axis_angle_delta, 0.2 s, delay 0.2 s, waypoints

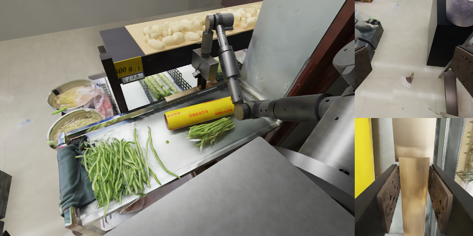R 601 -504 122, -1 1 -100, 99 -10 -1, 25. L 438 454 -15, 79 3 -61, 2 -100 -2, 78. Base. Head -32 49. Camera 74 -32 661, 56 -35 -75, -53 -85 0

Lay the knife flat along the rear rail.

right position: -0.2 0.1 -9.5; gripper: 1.4
left position: 0.0 0.0 0.1; rotation: -0.92 -0.27 0.28 0.3
base: 0.0 0.0 -0.1
head: 0.1 0.0
